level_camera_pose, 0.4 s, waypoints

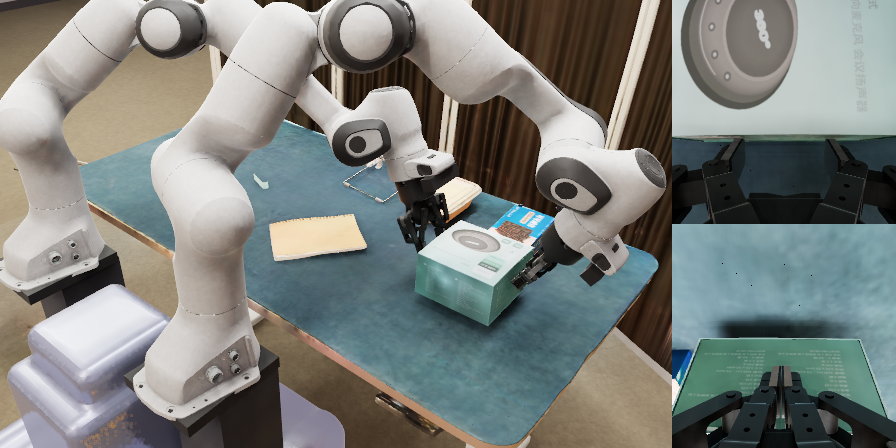R 348 708 930, -36 88 32, -65 1 -76, 1. L 199 720 1058, 31 91 -27, -65 0 -76, 60. Camera 807, 0 53 85, 100 0 0
R587677482464588532435501424001 L550680515531591473435500424060

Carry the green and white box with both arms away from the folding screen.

R585671484461587532436500424000 L550673514532591473435500424060
